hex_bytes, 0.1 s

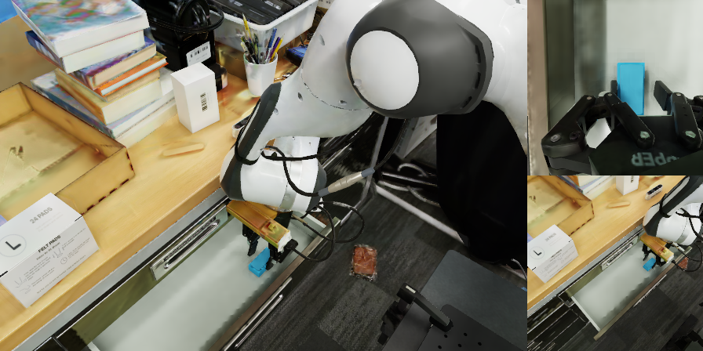R -7 820 511, -23 94 -26, -75 -1 66, 48. Camera 935, 0 73 69, 100 0 0

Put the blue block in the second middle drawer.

8387FC7628028308026EA
